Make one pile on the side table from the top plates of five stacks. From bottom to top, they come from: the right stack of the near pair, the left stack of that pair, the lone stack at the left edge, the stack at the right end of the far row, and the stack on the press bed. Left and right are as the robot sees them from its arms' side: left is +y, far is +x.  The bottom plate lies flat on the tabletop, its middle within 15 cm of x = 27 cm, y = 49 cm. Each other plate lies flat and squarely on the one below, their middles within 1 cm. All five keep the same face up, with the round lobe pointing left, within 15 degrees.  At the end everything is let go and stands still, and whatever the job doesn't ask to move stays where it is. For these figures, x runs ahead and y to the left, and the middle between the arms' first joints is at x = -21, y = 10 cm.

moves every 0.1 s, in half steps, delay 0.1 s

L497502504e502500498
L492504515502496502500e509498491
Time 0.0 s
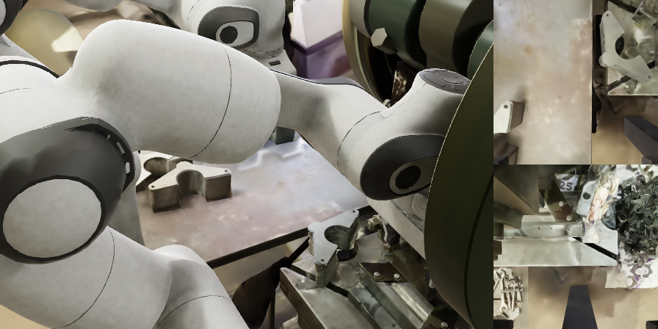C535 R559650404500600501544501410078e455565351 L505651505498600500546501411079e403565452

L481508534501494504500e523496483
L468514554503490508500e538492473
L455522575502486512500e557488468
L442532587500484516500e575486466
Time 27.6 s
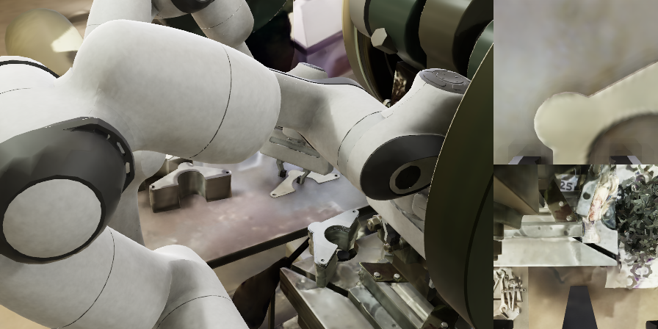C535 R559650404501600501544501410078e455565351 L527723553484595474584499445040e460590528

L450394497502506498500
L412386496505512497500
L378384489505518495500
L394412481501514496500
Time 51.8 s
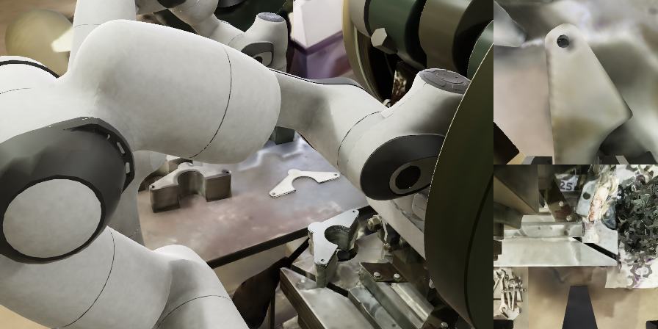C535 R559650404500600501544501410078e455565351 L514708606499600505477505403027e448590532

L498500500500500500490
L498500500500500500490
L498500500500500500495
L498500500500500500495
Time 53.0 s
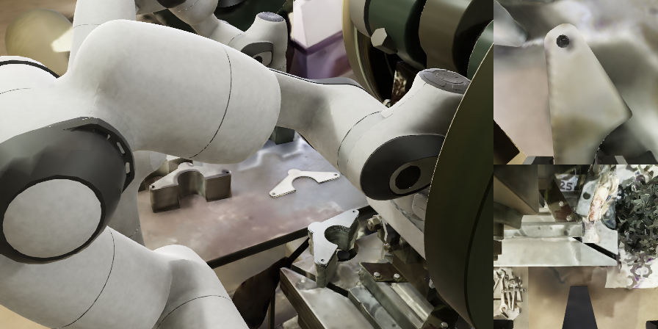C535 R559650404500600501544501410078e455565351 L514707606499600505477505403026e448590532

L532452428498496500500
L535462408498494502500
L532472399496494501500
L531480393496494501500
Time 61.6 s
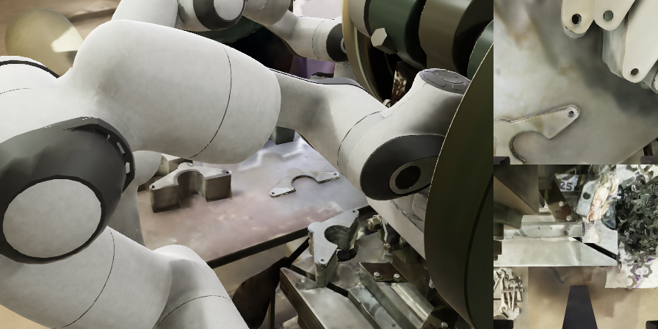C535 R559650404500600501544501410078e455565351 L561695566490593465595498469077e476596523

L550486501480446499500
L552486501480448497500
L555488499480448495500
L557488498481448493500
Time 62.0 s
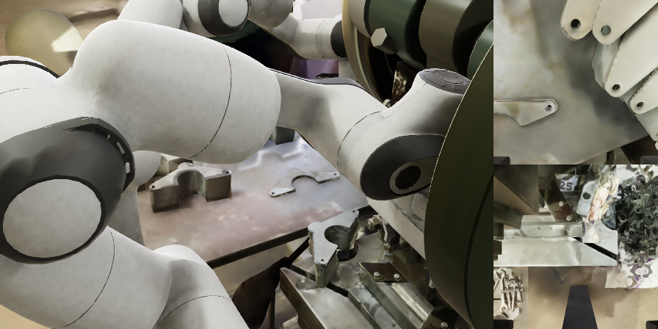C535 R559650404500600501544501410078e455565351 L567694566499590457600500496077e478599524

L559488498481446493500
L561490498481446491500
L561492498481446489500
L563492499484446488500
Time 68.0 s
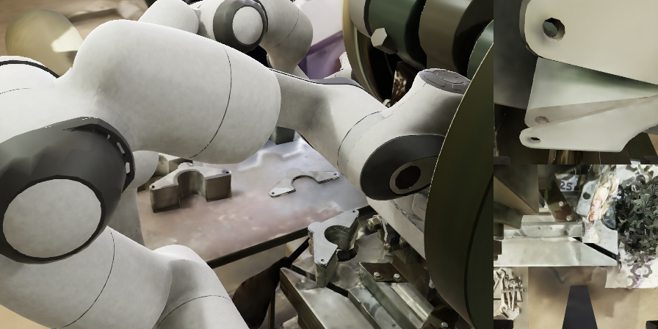C535 R559650404500600501544501410078e455565351 L597707553545578457570499571077e486608523

L496496499
L494498497
L494498497
L494500497
L494500497
L494500497
L494500497
L494498497
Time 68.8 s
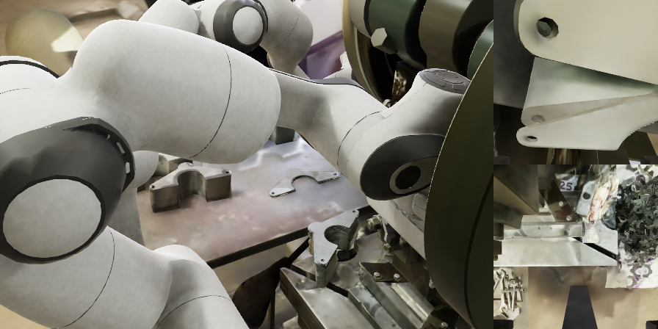C535 R559650404500600501544501410078e455565351 L598707553545578457570498571077e486609523

L494498499
L496498499
L496498499
L496498499
L496498499
L496502499
L496508499
L496510499
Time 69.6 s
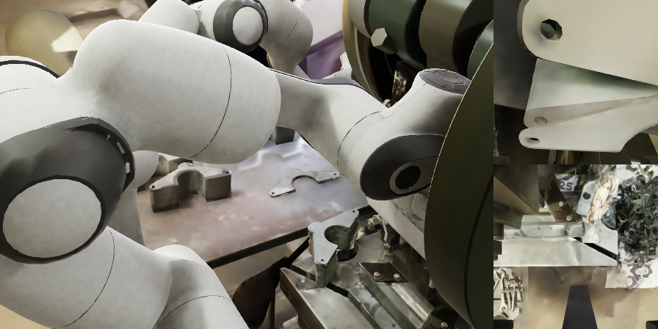C535 R559650404500600501544501410078e455565351 L597707553544579457571499571077e486609523

L498512500
L500512502
L502512502
L501512504
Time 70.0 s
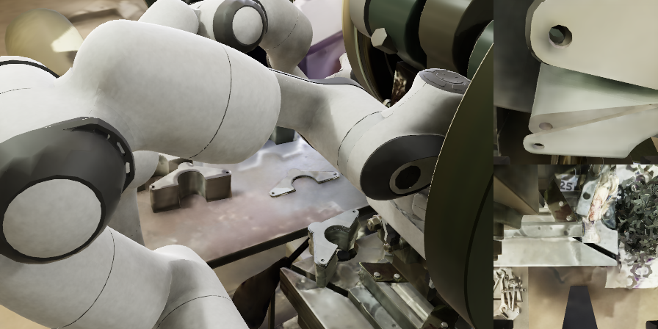C535 R559650404500600501544501410078e455565351 L596708553544579457571500571077e485609523

L501512504
L503512505
L503512505
L503512505
L503512505
L505512505
L505510505
L505506505
L505502505
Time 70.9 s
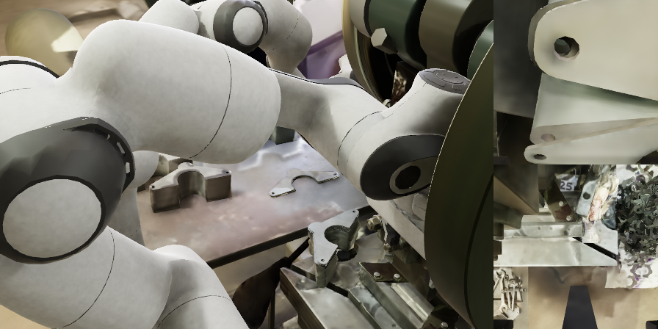C535 R559650404500600501544501410078e455565351 L596709553544579457570500571077e486609523

L506500503
L506498503
L506498501
L504500501
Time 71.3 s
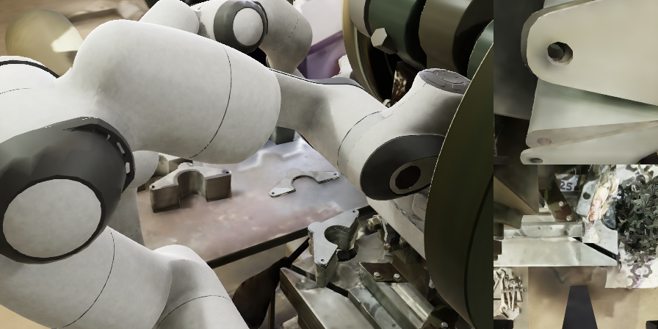C535 R559650404500600501544501410078e455565351 L596710553544579457570499571077e486609523

hold
hold
hold
hold
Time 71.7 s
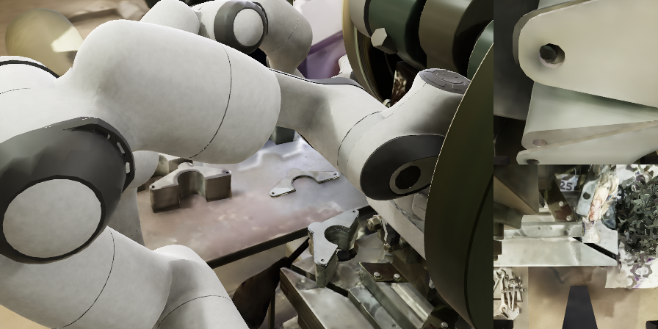C535 R559650404500600501544501410078e455565351 L596710553544579457570499571077e486610523

hold
L500498498500500498495
L500498500500500500495
L500498500500500500490
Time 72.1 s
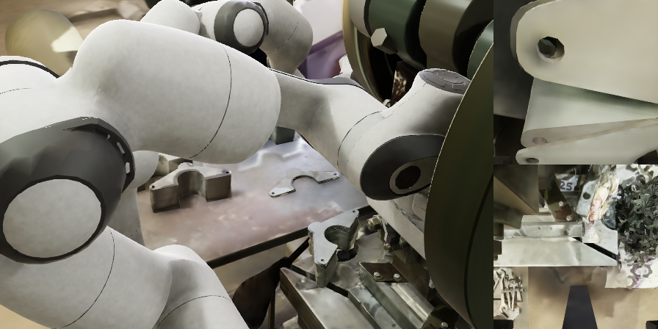C535 R559650404500600501544501410078e455565351 L597710553544579457571498571072e486610523

L500500500500500500490
L500500500500500500495
L500500500500500500490
L500500500500500500495
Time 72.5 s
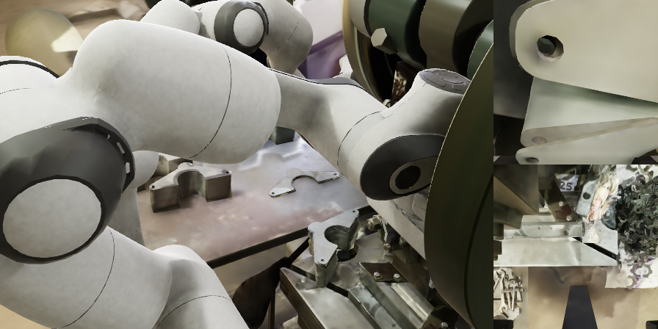C535 R559650404500600501544501410078e455565351 L597710553544579457571498571067e486610523

L500500500500500500495
L500500500500500500495
L500500500500500500505
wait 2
L500484500
L500470500
L467450493500502500500
L433432487498506500500
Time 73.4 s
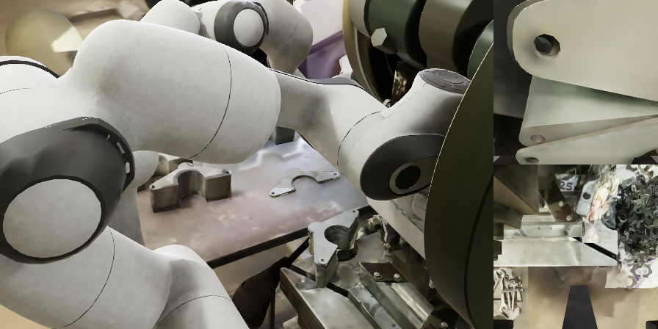C535 R559650404500600501544501410078e455565351 L597709553545579458571498571067e485609523

L402438480498508500500
L376450475496510501500
L365466469495510503500
L393476469495506503500
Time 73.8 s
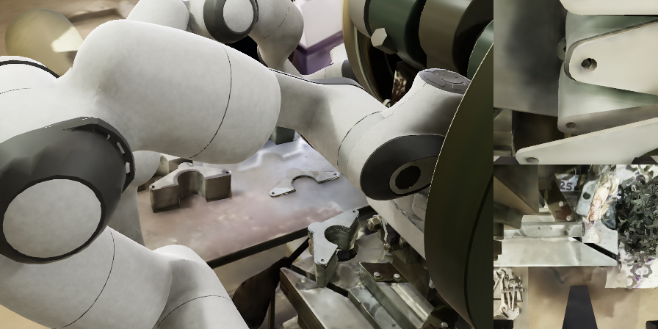C535 R559650404500600501544501410078e455565351 L589704553544579456573497568067e480602524

L398480466496506501500
L400480462496506501500
L390480461496508499500
L409478469
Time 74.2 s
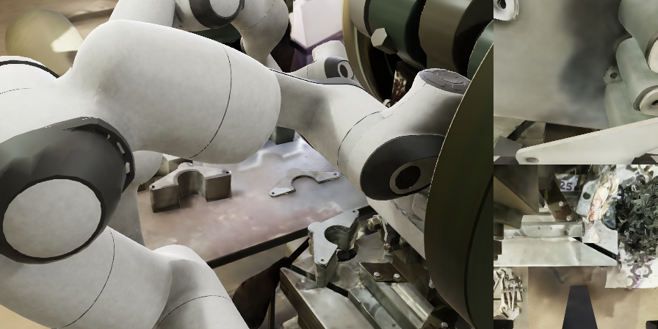C535 R559650404500600501544501410078e455565351 L576704551541579454576498564067e474595524

L403478470496504499500
L399478470496504501500
L390480465496506501500
L409478469
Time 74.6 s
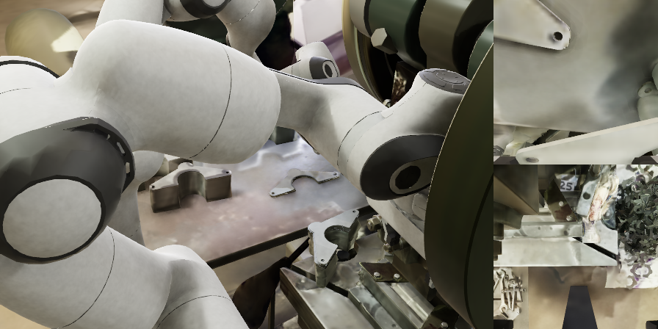C535 R559650404500600501544501410078e455565351 L565705549539578452579499562067e468590523

L405478469498504500500
L402476466498506500500
L390478463496506499500
L410478467
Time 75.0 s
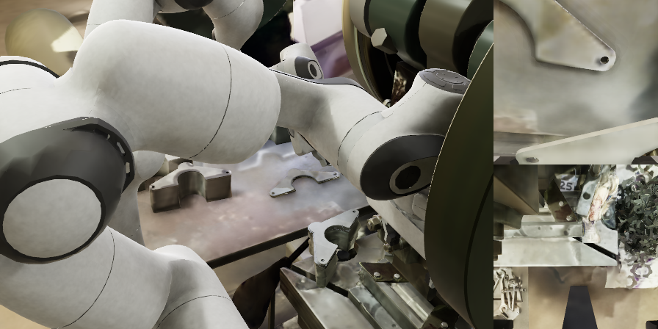C535 R559650404500600501544501410078e455565351 L554705547537578450581499558067e463586522

L405478469496504501500
L402478466498504502500
L392480463498506500500
L412480468
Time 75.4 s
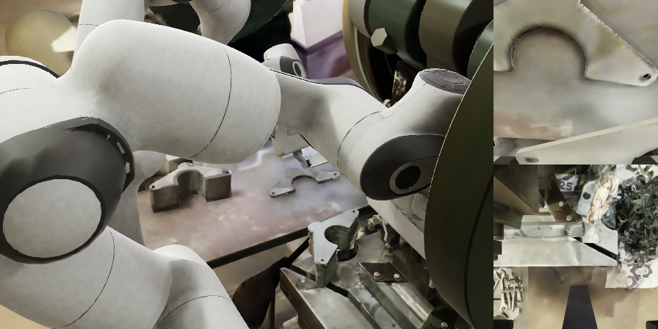C535 R559650404500600501544501410078e455565351 L542705545535578448583500555067e458582520

L410492467496504499500
L408504467496504499500
L406514465496504499500
L423510471
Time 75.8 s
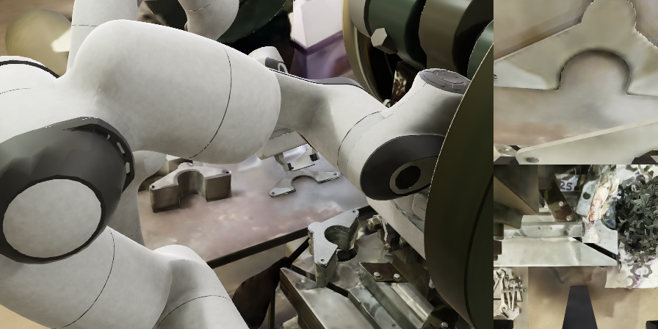C535 R559650404500600501544501410078e455565351 L531707543533577446585499552067e455579519

L441518476
L456524482
L466530483
L474526486
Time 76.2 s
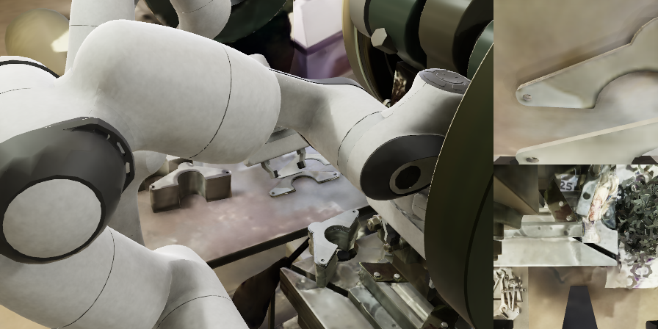C535 R559650404500600501544501410078e455565351 L524711541532577445586500550067e453579520

L480530487
L485530490
L487530490498498500500
L489526490
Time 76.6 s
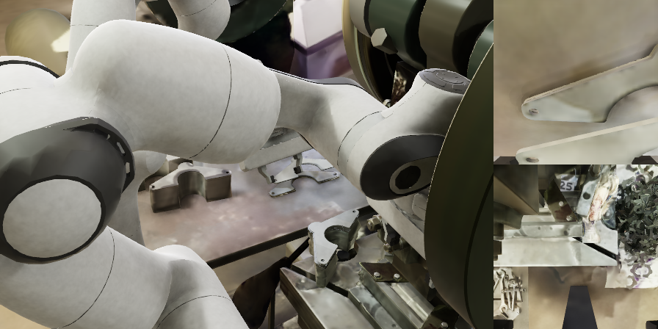C535 R559650404500600501544501410078e455565351 L523714541532577445586500550067e453580521

L491524493
L493524495
L495522495
L494520497
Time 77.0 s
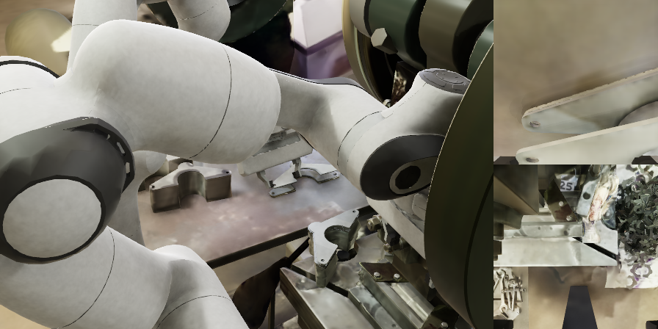C535 R559650404500600501544501410078e455565351 L522717540532577444586500550067e453582523

L494520497
L494516497
L496512497
L496508497
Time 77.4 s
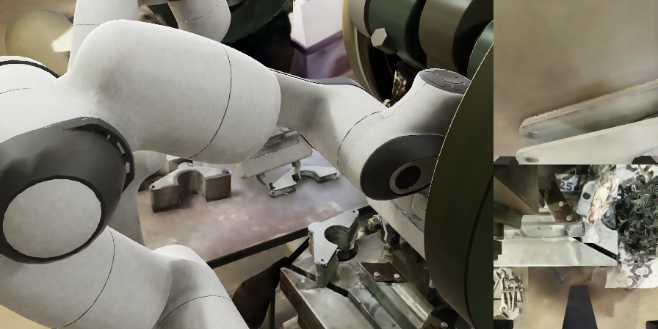C535 R559650404500600501544501410078e455565351 L522719540532576444586500550067e453583524

L496506497
L494506497
L494506497
L494506497
L497504495
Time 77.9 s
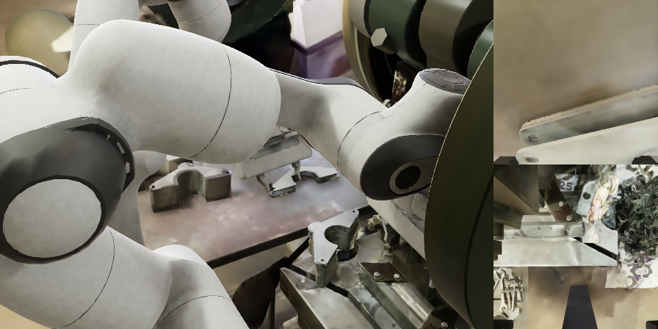C535 R559650404500600501544501410078e455565351 L522719540532577444586500550067e454583524

L499502496
hold
hold
hold
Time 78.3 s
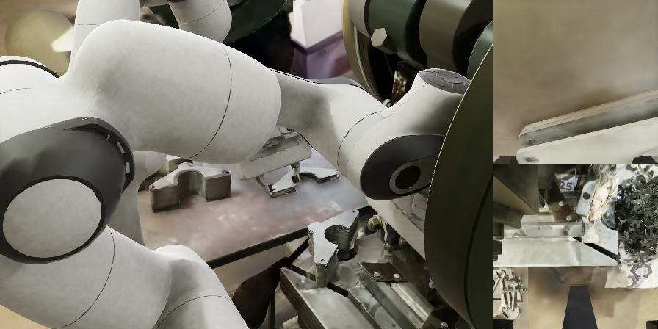C535 R559650404500600501544501410078e455565351 L522720540533576444586500551067e454584524

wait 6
L500502500
L500508500
L500512500
L500514500
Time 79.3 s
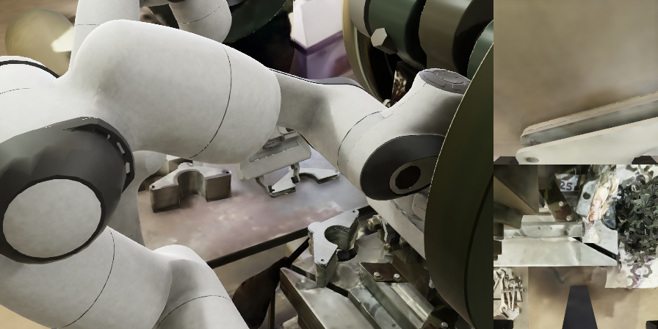C535 R559650404500600501544501410078e455565351 L521720540533577445586500551067e454584524

L500512500500500500514
L502512500500500500512
L502508500500500500510
L502508500
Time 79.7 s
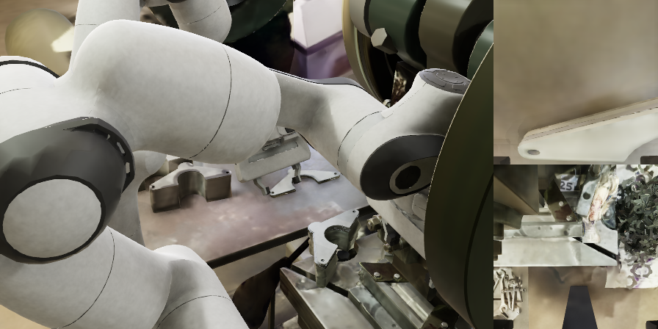C535 R559650404500600501544501410078e455565351 L521721540533577445586500551077e454584525

L502508498
L502508498
L502508498
L502506500
L502504502
hold
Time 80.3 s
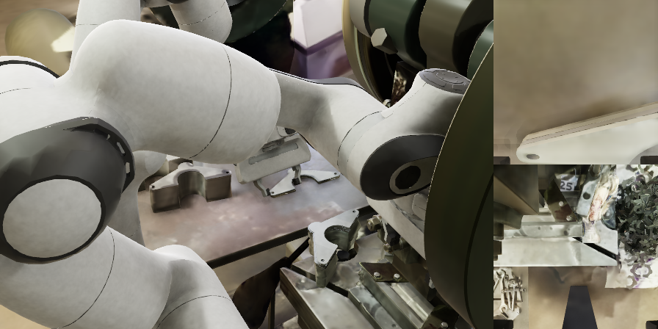C535 R559650404500600501544501410078e455565351 L521722539533577445586500551077e454584525

L503500505
L503498505
L504498503
hold
hold
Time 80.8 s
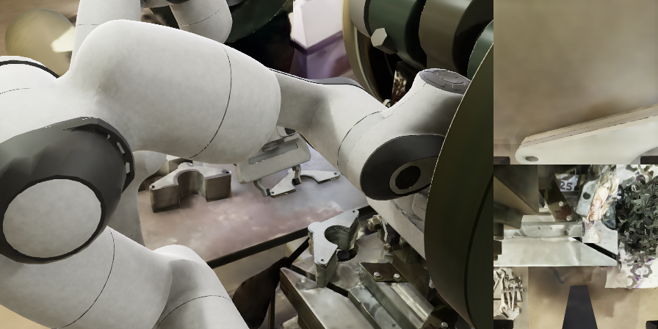C535 R559650404500600501544501410078e455565351 L521722539533577445586500551077e454585525

hold
L500490500
L500480500
L500458500
L498438498
L499428492503510505495
L498424484511518508495
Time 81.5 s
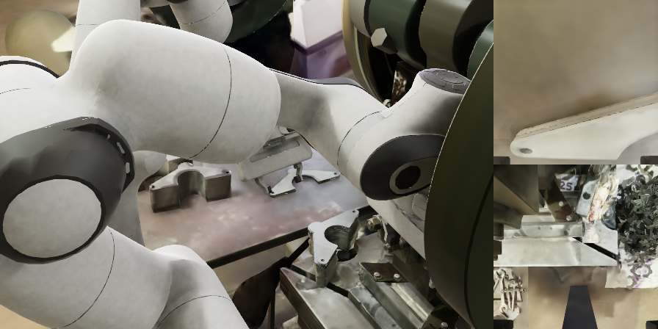C535 R559650404500600501544501410078e455565351 L522720540533576445586499551076e455584524

L500428474519530511490
L495436465527538512490
L490452458529542510490
L486464458531542506490
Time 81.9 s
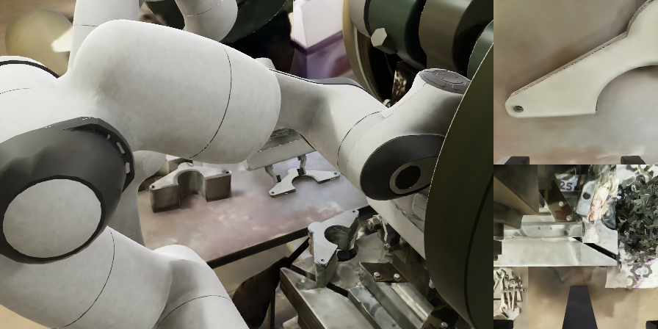C535 R559650404500600501544501410078e455565351 L526712539526580447592496539055e456579518

L481476459536542503490
L481484461536544499490
L479486463536546499500
L481484463537546497500
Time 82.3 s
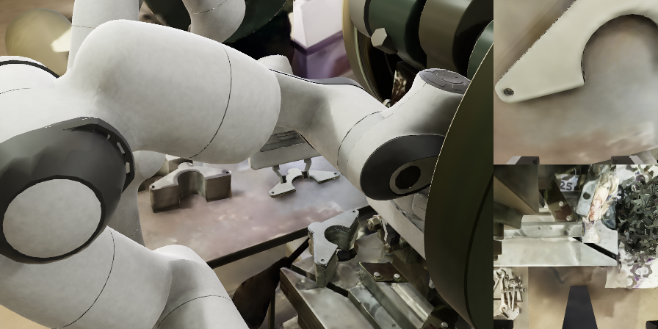C535 R559650404500600501544501410078e455565351 L528710534518587454598490519043e458575512

L483482465537544497500
L483482465537544497500
L483482465537546497500
L485482466537546495500
